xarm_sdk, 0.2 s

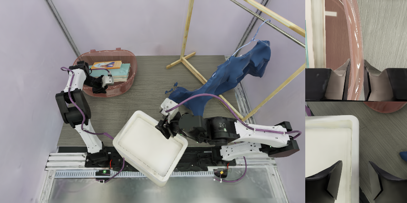R 95 -2 315, 53 74 -41, 82 -57 2, 49. L 400 325 101, 18 -56 -81, -98 -9 -16, 18. Camera -171 22 956, 49 1 -87, -1 -100 -2
right.set_servo_cartesian([95.1, -2.1, 314.8, 177.6, -65.8, 57.2])
right.set_gripper_position(472)
left.set_servo_cartesian([399.8, 325.1, 101.3, -168.9, -34.3, -91.0])
left.set_gripper_position(168)

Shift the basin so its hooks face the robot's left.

right.set_servo_cartesian([95.1, -1.9, 314.9, 177.6, -65.8, 57.1])
right.set_gripper_position(476)
left.set_servo_cartesian([402.8, 306.5, 101.2, -168.8, -34.8, -83.2])
left.set_gripper_position(2)
